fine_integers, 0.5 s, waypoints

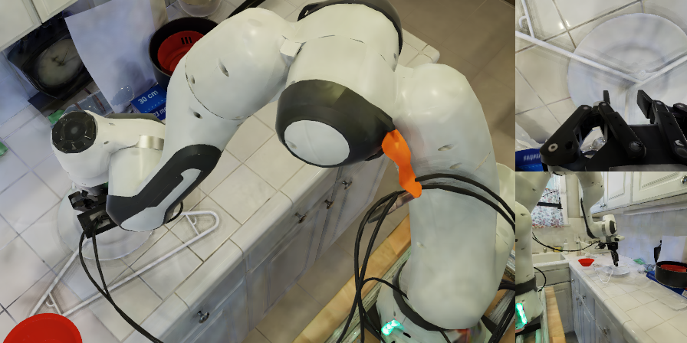R 563 254 70, 16 -6 -99, 33 94 0, 44. Camera 14 410 1077, 33 -35 -87, -73 -69 0
56284,25435,6993,4943,29356,-478,4411

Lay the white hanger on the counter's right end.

60162,25711,4204,4964,29102,-186,4405
